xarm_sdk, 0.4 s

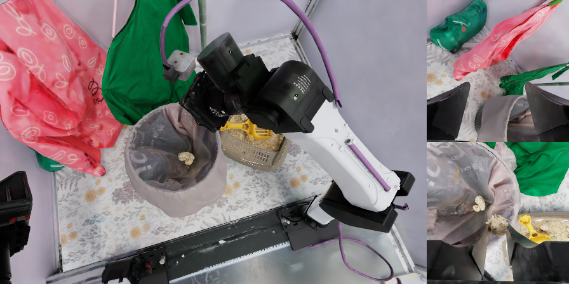R 334 -25 330, 41 53 -74, 74 -67 -6, 27. L 241 334 415, 89 35 -30, 46 -65 61, 87. Camera 144 -1 767, 26 -7 -96, -27 -96 0
right.set_servo_cartesian([334.0, -24.6, 330.3, -175.5, -42.0, 45.1])
right.set_gripper_position(264)
left.set_servo_cartesian([240.8, 334.3, 414.7, 116.0, -47.4, 91.8])
left.set_gripper_position(850)

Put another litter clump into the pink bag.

right.set_servo_cartesian([312.6, 27.8, 336.6, -179.1, -47.1, 49.1])
right.set_gripper_position(202)
left.set_servo_cartesian([240.8, 334.5, 414.6, 116.0, -47.4, 91.8])
